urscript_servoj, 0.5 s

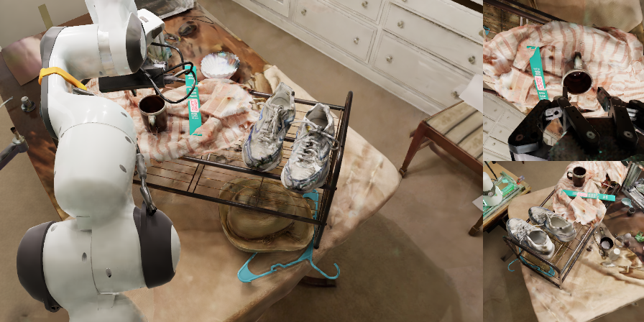R joints -2 0 32 -94 -4 107 2, 545 299 481, 24 7 -97, -47 88 -5, 52. Camera -111 -265 1245, 57 26 -78, 42 -91 0
servoj([-0.0332, -0.0062, 0.5648, -1.6357, -0.0723, 1.8730, 0.0408])
rq_move(105)

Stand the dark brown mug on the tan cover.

servoj([0.0440, 0.2780, 0.5860, -1.3149, -0.1892, 1.6317, 0.2612])
rq_move(106)
